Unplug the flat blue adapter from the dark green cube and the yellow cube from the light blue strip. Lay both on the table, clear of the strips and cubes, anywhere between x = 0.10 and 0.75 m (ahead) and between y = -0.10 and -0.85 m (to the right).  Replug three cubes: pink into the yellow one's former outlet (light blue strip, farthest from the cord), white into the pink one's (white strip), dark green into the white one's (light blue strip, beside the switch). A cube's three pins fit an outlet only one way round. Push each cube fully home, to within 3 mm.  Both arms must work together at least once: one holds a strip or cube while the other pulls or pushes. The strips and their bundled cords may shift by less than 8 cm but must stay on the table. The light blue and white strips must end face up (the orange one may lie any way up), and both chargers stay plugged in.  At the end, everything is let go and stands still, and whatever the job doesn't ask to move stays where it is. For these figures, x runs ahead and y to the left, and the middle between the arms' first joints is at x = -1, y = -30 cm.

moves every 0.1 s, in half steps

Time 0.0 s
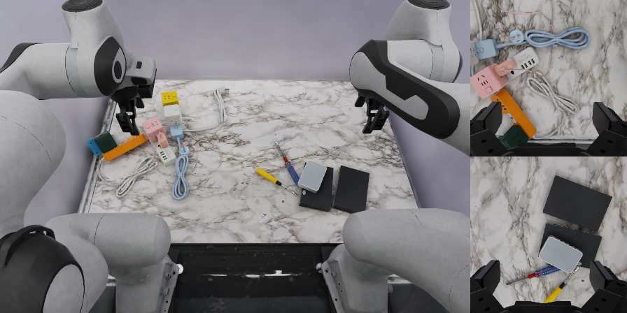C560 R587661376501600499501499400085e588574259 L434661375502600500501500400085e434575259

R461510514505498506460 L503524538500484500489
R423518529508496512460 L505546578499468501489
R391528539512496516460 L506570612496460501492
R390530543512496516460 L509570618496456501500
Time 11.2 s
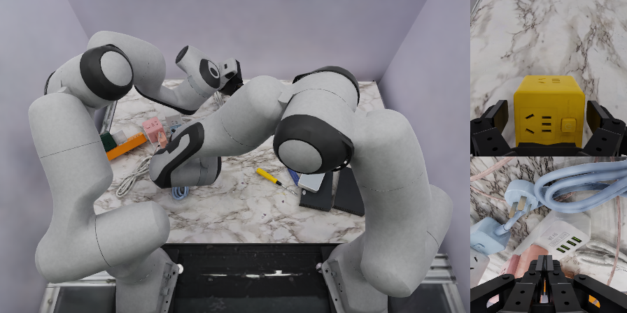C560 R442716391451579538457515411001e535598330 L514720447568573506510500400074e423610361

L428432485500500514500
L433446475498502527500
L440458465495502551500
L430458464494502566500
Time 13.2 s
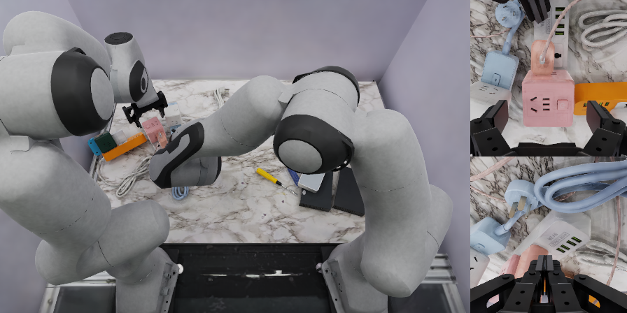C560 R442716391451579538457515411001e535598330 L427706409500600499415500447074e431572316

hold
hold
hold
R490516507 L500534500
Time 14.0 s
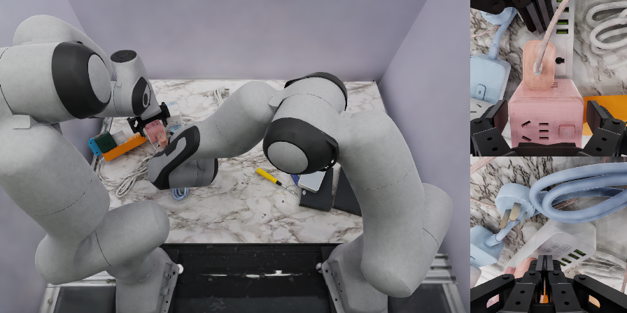C560 R440723393452579537457515411001e532603332 L427720409501600499415501447074e427576326

R496510501 L500504503
R499514501 L497498503501498501468
R499516501 L499500501501498501468
R499514501 L500502500500500500472
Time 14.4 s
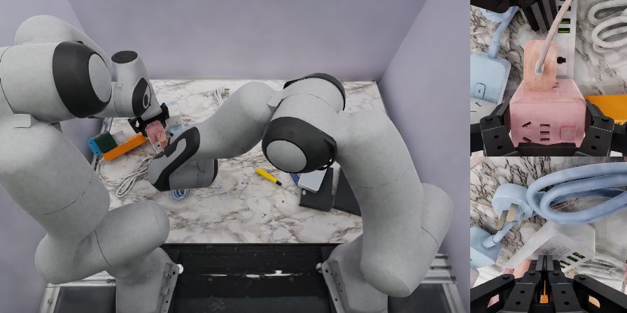C560 R439724393451579538456516411001e531604333 L427720409501600500416500446059e427576326

R500514500 L500502500500500500481
R500514500 L500502500500500500485
R500514500 L500502500500500500485
R500514500 L500502500500500500485
R500514500
R500514500
R500514500
R500514500
R500514500
R500514500
R500514500
R500514500
R501516499
R501518499
R501518499 L500498500
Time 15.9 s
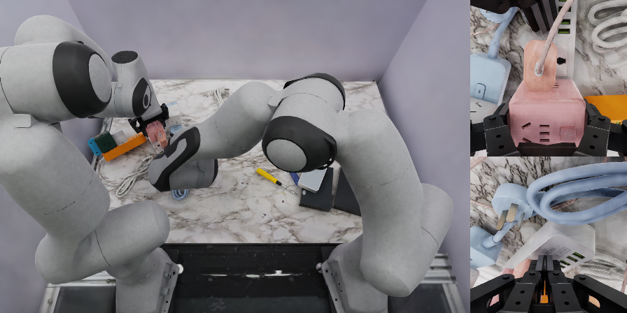C560 R439724393451578538456516411001e532604333 L427720409501600500415500447057e427576326

R501516499 L500496500
R501516499 L500492500
R501518499 L500488500
R501516499 L500480500
R501516499 L500472500
R501518499 L500474500
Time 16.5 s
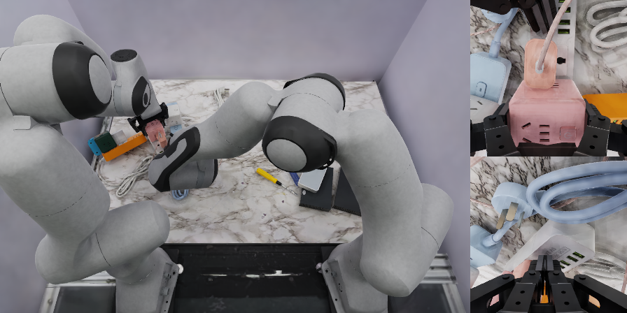C560 R439723393451578538456516411001e532604333 L427718409501600500416500446057e427576325

R503518500 L500482500
R503520500 L500490500
R503518500 L500492500
R503518500 L500492500
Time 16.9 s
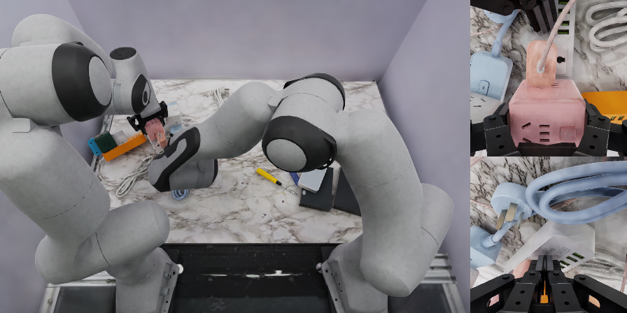C560 R439724393451578538456516411001e532605333 L427717409501600500416500446057e428575324

R503518500 L501494499
R503518500
R503516500
R503518500
R503518500
R503516500
R503516500
R503518500
R517492492 L500464500
R534466484 L500426500
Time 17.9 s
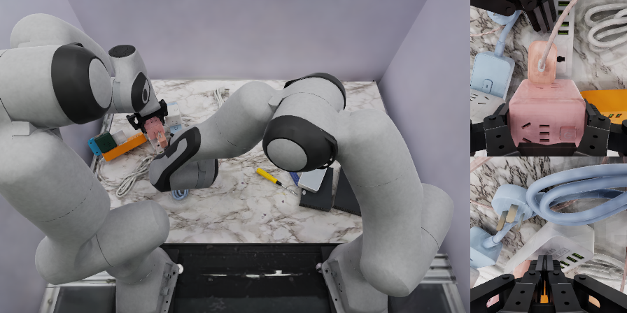C560 R441723392451579538456516411001e533603333 L427712409501600500416501446057e429574321

R551452490 L501416507500488500490
R551448502 L507438513499476501490
R542468551500502500499 L510476529497454500490
R534472592501504499499 L516484540499438501490
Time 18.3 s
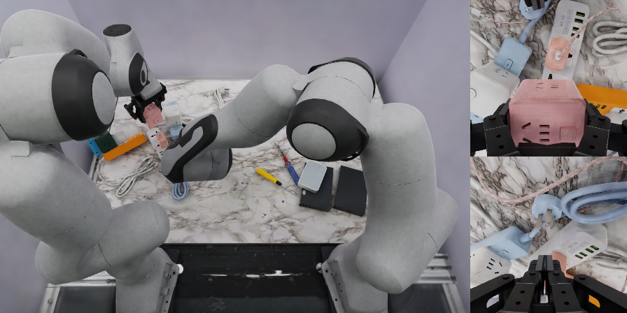C560 R451713398452579539455516412001e541595333 L428700413501600500433501426057e432572315

R512480598 L514482547500434503490
R499490578499502501499 L514482544498432504490
R480514540 L513482543497432503490
R472530526 L514482544497432503490
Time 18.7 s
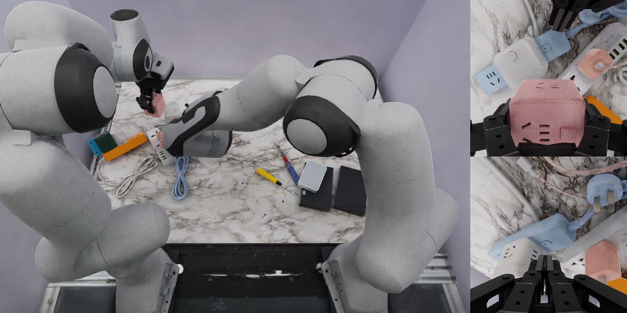C560 R451713412452579539454515413001e541597336 L432696421500600499478499402057e431573319

R477522511 L513484543498432504490
R490506504 L510488540498432504490
R503494503 L509494533498430504490
L506500527498430504490
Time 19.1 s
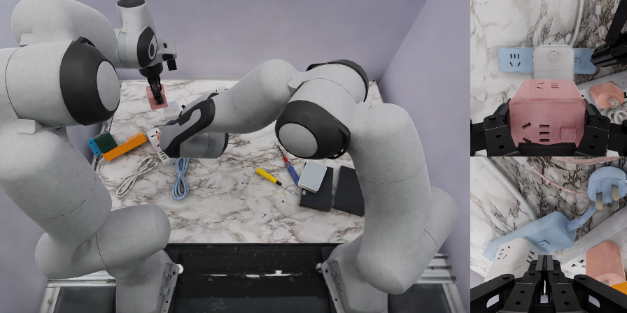C560 R449714413452579539454516413001e539599337 L434694428499600498531499405057e431575324

L505504523498432504490
L505504523498432504490
L502504523498432504490
L505504523498432504490
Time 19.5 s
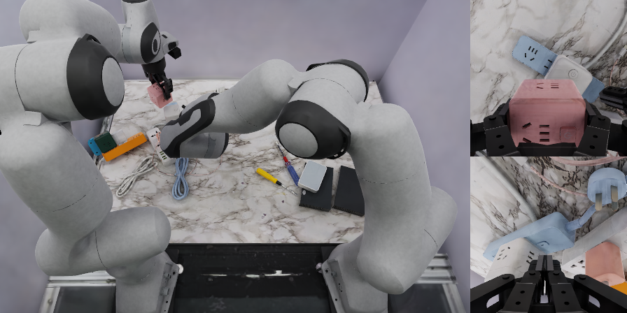C560 R449714413452579539454516413001e539599337 L436694432499600497575499433057e431577328

L505504523500432503490
L505504523500432503490
L505506520498432504490
L505506520497430503490
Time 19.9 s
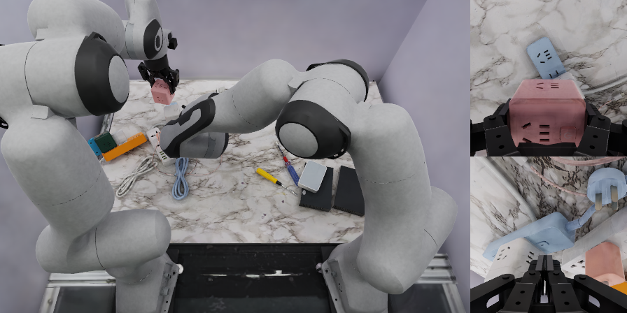C560 R449714413452579539454516413001e539599337 L437695436499600496598500480057e432579331

L508504523499434501490
L504504521500438503490
L502504514498454504490
L502504511499468501490
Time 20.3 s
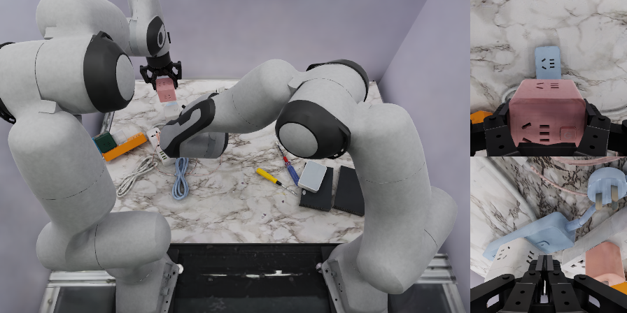C560 R449714413452579539454516413001e539599337 L439696439500600495598501520057e433580334

L500502508499484501490
L497502506
hold
L497502503
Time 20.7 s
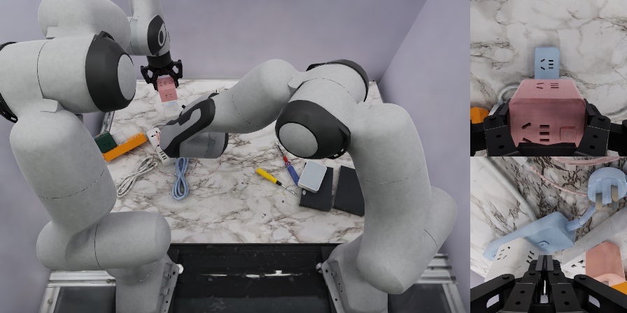C560 R449714413452579539454516413001e539599337 L439696439500600495597501524057e433581335

L496502504
hold
hold
hold
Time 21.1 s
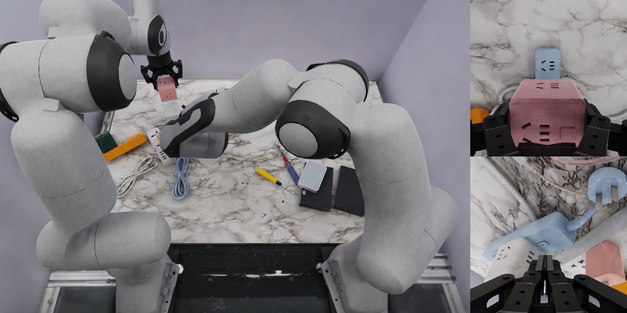C560 R449714413452579539454516413001e539599337 L439696440500600495597501524057e434581335

hold
hold
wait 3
L497524517
L490548534
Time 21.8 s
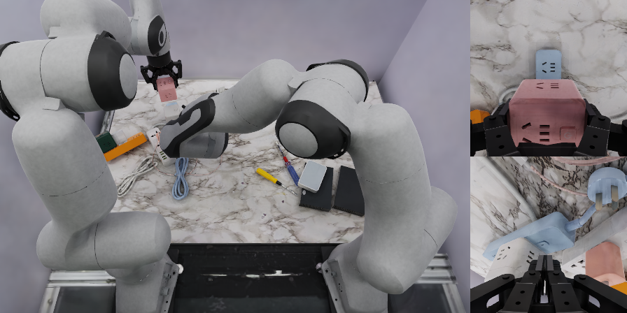C560 R449714413452579539454516413001e539599337 L438698441500600494597502524057e433582337

L490552536500500497490
L495546521
L500530506
L501534501
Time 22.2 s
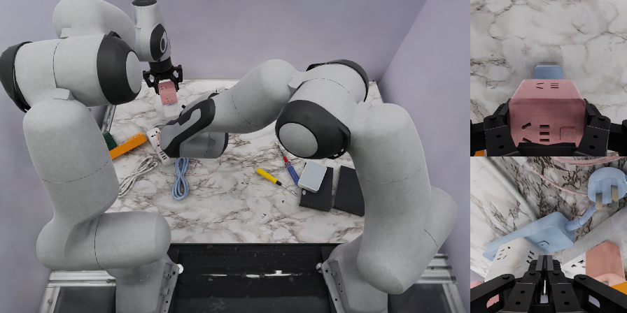C560 R449714413452579539454516413001e539599337 L437708445501600494597501524057e433588344

L500534503
L500526503
L500516503
L500514503
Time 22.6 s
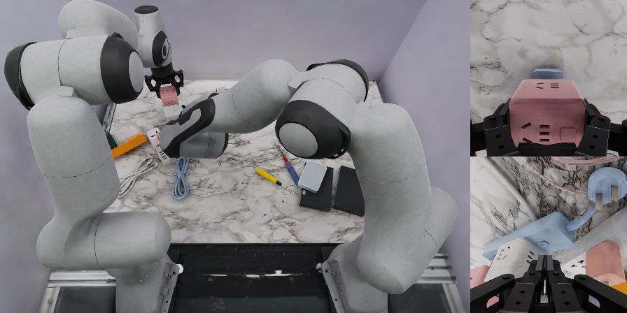C560 R449714413452579539454516413001e539599337 L437713445501600494597501524057e433590346

L499516501
L499510501
L500510500
L500510500
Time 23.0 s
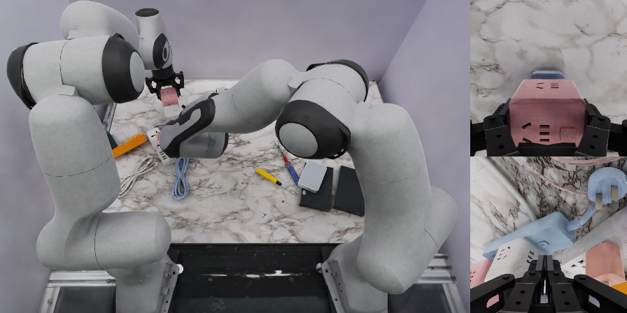C560 R449714413452579539454516413001e539599337 L437715445501600494597501524057e433591347

L500512500
L500508500
hold
hold
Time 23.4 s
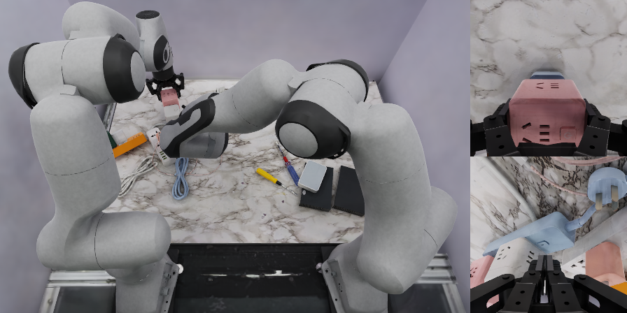C560 R449714413452579539454516413001e539599337 L437716445501600494597501524057e433591348

hold
L500506500
L499512499
L499516499
L500518500
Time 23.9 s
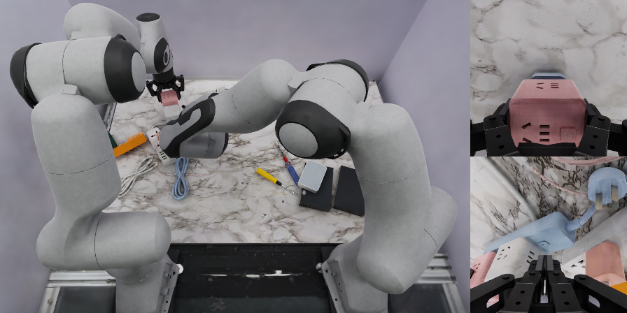C560 R449714413452579539454516413001e539599337 L437719445501600494597501524057e433592348

L501516501
L500516500
L500512500
L500512500
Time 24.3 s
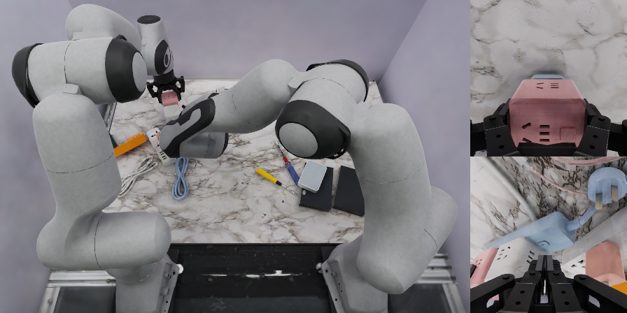C560 R449714413452579539454516413001e539599337 L437720445501600494597500524057e433592349

L500506500
hold
hold
L500502500500502500517
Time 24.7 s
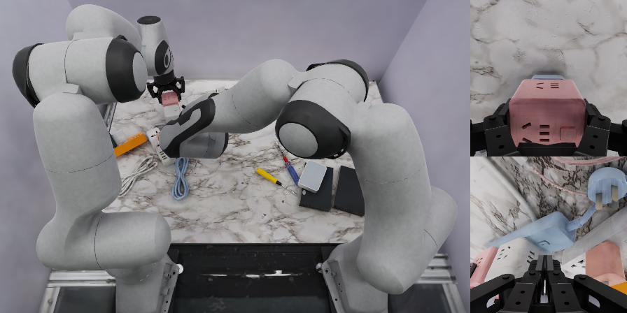C560 R449714413452579539454516413001e539599337 L437720445501600494597500524057e433593349

L500500500500500500517
L500498500500500500517
L500494500500500500509
L501458501
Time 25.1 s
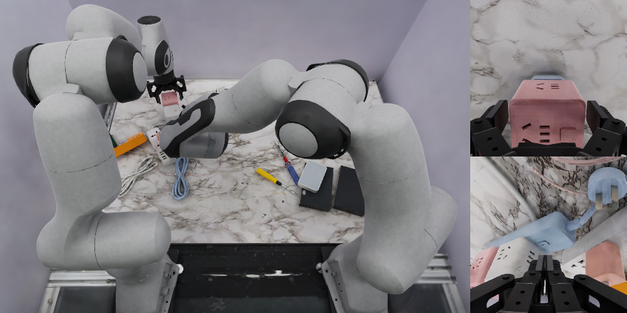C560 R449714413452579539454516413001e539599337 L437720445501600495597500524074e433592349

L500422503
L505418485
L508444465
L516486430
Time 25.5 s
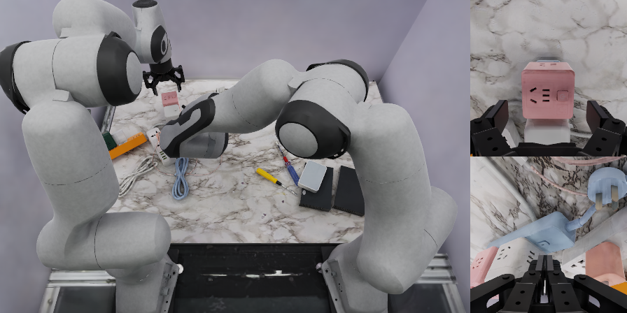C560 R449714413452579539454516413001e539599337 L438706441500600494597501524074e434585341

L523494407499500499500
L521492414
L515492440
L506498478
